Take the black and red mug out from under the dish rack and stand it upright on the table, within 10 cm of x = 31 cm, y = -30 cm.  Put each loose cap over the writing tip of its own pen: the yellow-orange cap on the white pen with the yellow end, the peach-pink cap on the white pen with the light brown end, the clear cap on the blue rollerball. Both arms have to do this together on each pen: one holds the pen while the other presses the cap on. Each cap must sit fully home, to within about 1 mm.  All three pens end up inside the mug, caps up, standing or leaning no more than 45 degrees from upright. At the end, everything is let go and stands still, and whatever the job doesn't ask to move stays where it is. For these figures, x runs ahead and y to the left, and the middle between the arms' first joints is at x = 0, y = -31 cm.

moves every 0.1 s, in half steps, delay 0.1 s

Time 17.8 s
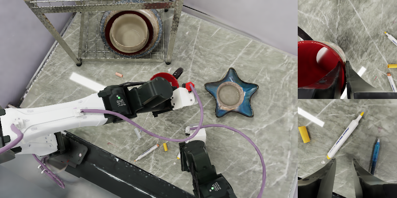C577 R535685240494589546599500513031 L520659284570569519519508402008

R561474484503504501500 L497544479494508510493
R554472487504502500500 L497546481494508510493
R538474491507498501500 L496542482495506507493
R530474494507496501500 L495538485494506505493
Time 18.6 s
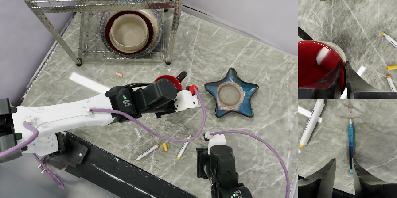C577 R549685234498591541600500506031 L522662283571569516516507402008

R517472507512496501500 L480554483494504510493
R515474508512496501500 L479552484494504510493
R512474510512496501500 L479550484494504510493
R506474513512496501500 L481546485494504510493
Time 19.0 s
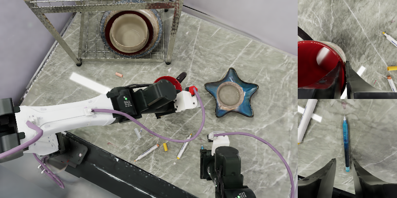C577 R551684233498591540600500505031 L522664283570569516516507401008

R503474514512496501500 L482544486495504509493
R503474514512496501500 L482542486495504509493
R503474514513496500500 L480542486494502510493
R503474516513498500500 L480540486495502512493
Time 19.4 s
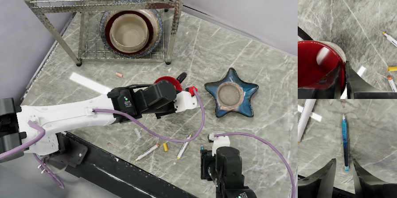C577 R551684233498592540600500505031 L522664283571569516516507401008

R501474515512498501500 L480540486495502512493
R500482513509498500500 L481538485494502510493
R500488509 L485528487495502507493
R501488511 L493514490
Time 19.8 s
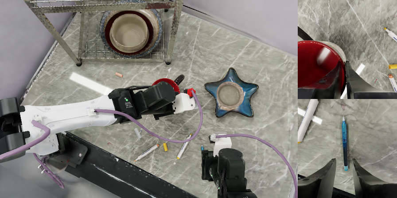C577 R552683233497590543600500506031 L520669282568572515515506401008

R500490509 L500502496
R500490509 L498502496
R500492509
R499492507
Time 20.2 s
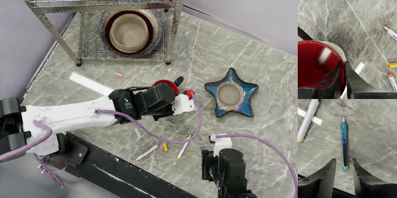C577 R552682234497590544600500507032 L520669281568572514514505401008

R500496504
hold
hold
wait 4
L497502499501500502531
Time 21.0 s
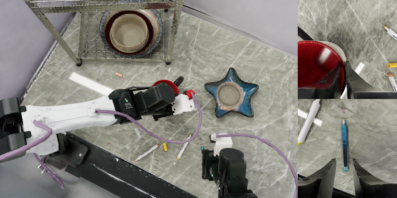C577 R552681234497589545600500507032 L520669281568572514514505401008

L497500499501500502531
L495498498499500503526
L489498496
L474478493
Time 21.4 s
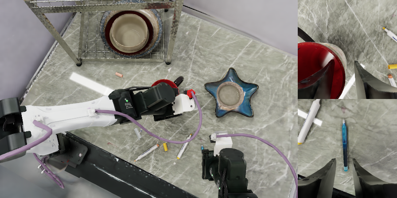C577 R552681234497589545600500507032 L521669281569571514514505401037

L460456491
L444432485498504505500
L436414482498510505500
L435418476497524508500
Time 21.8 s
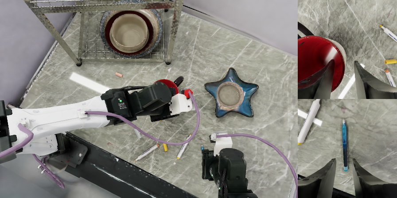C577 R552681234497589545600500507032 L517662280570570514513506401037

L438428468497536512500
L431456458496546515500
L420480446495554518500
L409500433496558520492
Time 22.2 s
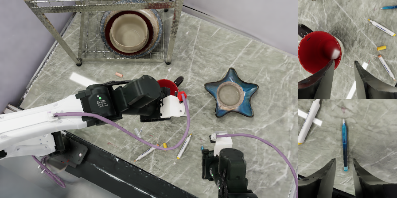C577 R552681234497589545600500507032 L511650276572569503498507400037

L405506428495560518492
L404518427495560518494
L401530426494560521500
L415556439493562521500
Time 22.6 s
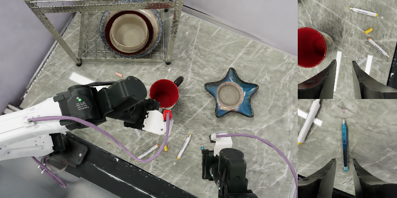C577 R552681234497589545600500507032 L502647267569571486471509405030

L430576452493562521500
L445598465492562520500
L455610471492562520500
L460616473492562520500
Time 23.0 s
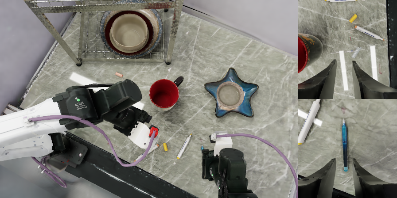C577 R552681235497589545600500507032 L495655262559575469445509417029

L463606474491558518500
L466578476489546514500
L466564476488540512500
L465556479487534511500
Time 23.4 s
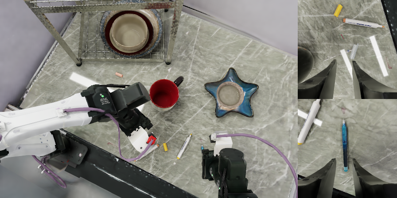C577 R552681235497589545600500507032 L494669260545578457425507434029

L463554478486530513500
L460552477486526516500
L460544477486520516500
L462538476486516516500
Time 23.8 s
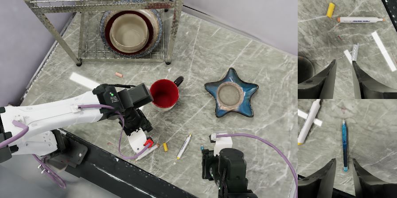C577 R552681235497589545600500507032 L494675260539578452417508445029

L463534478486514516500
L463534478484514517500
L462534476484512517500
L462532476484512517500
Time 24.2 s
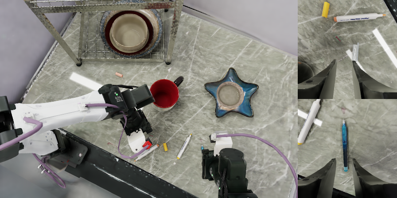C577 R552681235497589545600500507032 L494678260535579450413509452029

L462522476484508517500
L462518476484506517500
L462514476482502518500
L462514476482500518500
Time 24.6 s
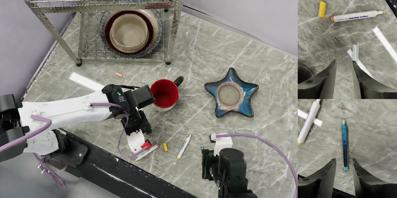C577 R552681235497589545600500507032 L494680260534579449411509456029

L462514476482500518500
L460514477483500520500
L464512480485500519500
L468508485487498515500
